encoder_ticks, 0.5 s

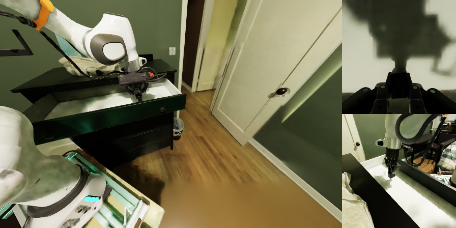R joints -15 -19 19 -150 18 139 -55, 440 45 323, 13 11 -98, 72 -70 1, 26. Camera 72 -355 610, 68 35 -64, 45 -89 -1
1880,1831,2263,339,2248,3632,1423,26

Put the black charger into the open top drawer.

1896,1879,2259,347,2272,3677,1394,0
